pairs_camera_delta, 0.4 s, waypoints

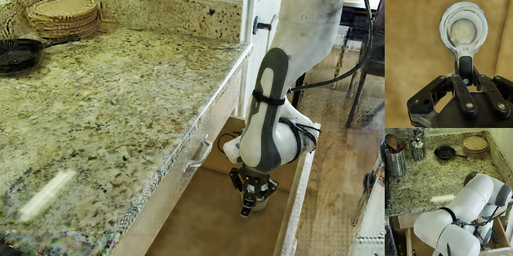R 164 205 971, -3 84 55, 89 27 -37, 26. Camera 379, 0 -80 -59

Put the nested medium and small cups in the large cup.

position x=-2 y=+9 z=+14 rotation rx=+0.6 ry=+0.1 rz=+0.0 grip=+17
